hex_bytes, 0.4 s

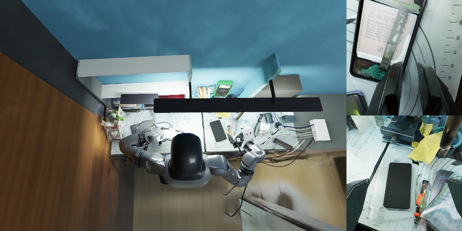R 324 891 181, -33 59 73, 93 6 37, 82. L -61 1038 172, 24 97 -3, 7 -5 -100, 16. Camera 1082, -1 96 30, 100 1 0

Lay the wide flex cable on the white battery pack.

80080080080080080000069D84F7518D386B4C7CAA
